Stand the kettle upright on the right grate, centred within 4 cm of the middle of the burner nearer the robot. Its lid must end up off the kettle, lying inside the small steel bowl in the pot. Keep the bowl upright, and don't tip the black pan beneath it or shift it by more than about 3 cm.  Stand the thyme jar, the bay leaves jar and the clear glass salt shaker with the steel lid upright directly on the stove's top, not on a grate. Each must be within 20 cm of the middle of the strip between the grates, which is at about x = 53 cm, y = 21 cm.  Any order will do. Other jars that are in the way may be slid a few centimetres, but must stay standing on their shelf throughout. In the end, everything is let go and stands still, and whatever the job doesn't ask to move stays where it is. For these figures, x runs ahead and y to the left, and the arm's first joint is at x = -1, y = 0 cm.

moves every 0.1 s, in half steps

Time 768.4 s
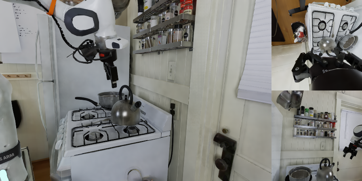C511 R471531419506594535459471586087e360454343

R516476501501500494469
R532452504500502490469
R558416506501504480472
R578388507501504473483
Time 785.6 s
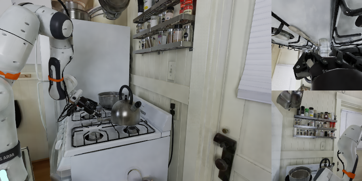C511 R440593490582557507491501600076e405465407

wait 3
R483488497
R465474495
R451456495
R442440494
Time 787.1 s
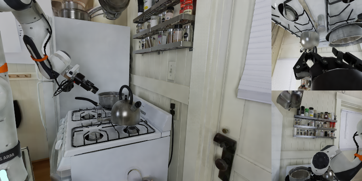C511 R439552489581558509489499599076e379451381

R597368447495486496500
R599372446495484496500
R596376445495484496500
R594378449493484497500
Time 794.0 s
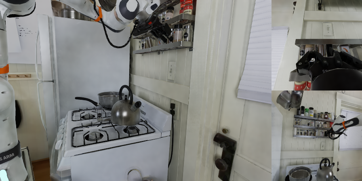C511 R545473462574559533459500591053e401452377

R527488503
R527488503
R525492504
R518496505
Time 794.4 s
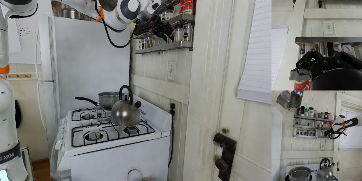C511 R547472462575558533460500591053e402453378

R512498504
R506500501
hold
R496498498
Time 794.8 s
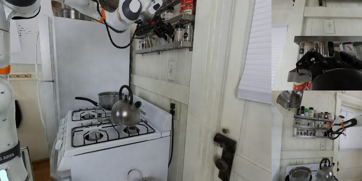C511 R549472463575557533460500591053e403453379

R495500496
R495500496
R495500496
R494500499
R494500499
R494500499
R494500499
R494500499
R494502499
R494502499
R494504499
R494504499
R494504499
R494504499498500501460
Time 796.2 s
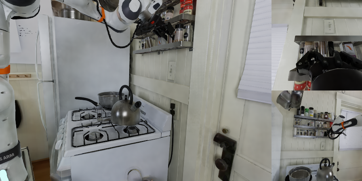C511 R549471462575557533460500591051e403453379

R496504501498500501460
R497502500498500501460
R498502501498500501460
R498502501498500501460
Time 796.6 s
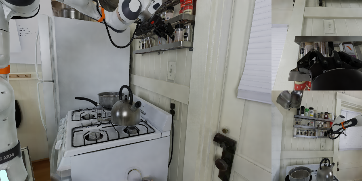C511 R549472462575557533460500591043e403453379

R498502501498500501460
hold
hold
hold
hold
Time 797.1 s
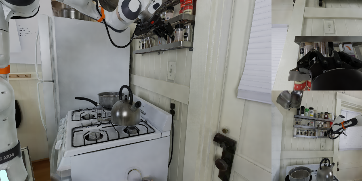C511 R548472462575557533459500591043e403453379

R499488498503500491490
R498476497506500481490
R495464496512500472490
R492456496517500469490
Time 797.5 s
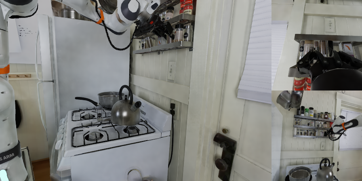C511 R548470463579551534459504591043e402453378

R490458492517502476490
R490464490514502485490
R484472487511502492490
R478478486511500495490
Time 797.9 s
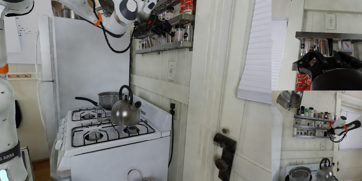C511 R546467462582545535459504591043e399452375

R469486483509500496490
R463494482509500496490
R455496480509500496490
R449494479509500496490
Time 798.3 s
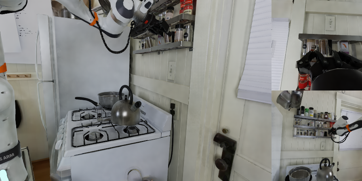C511 R542467459583544535459504591043e396450371

R442492480509500499490
R436490479508500501490
R423492483507502503490
R412496486507504503490
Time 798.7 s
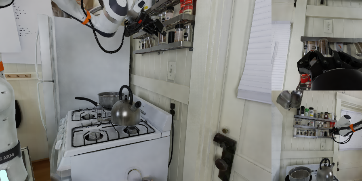C511 R533467457582545535459504591043e390449366

R399510524505514507490
R392522558505522511490
R391530588504528512490
R395534605504530512490
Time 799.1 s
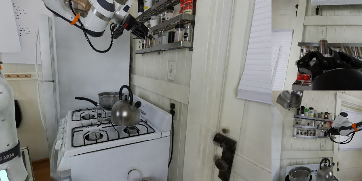C511 R516473466582551526467504594043e383449364

R400540599505532511490
R409540593506530508490
R411550582506528508490
R410562574506524505490
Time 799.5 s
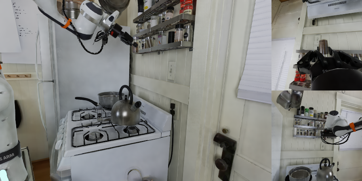C511 R497482478581557514480505598043e380449368

R408576557508518504490
R404586540508514501490
R400598521507510500490
R396602504507508500490
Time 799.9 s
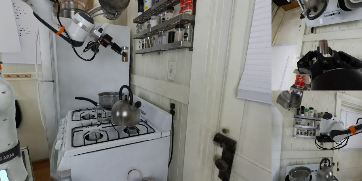C511 R481497484581558509486505599043e379449369

R391602493509506499490
R386600487508506497490
R385598485509504496490
R385598485509504496490
